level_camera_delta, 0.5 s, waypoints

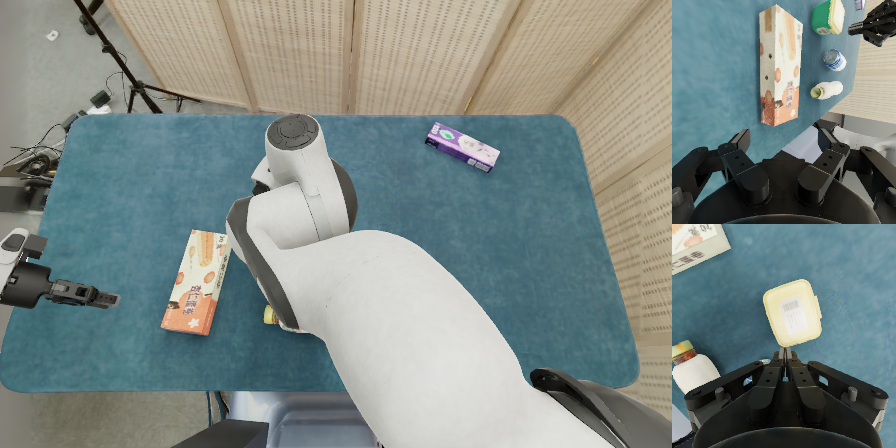R -51 729 280, 0 100 -1, 48 1 87, 1. L -428 710 108, 76 64 -12, 64 -76 -6, 85. Camera 839, 1 93 36, 100 -1 0

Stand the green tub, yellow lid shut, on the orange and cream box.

R488493515501488501553 L500500500500500500501
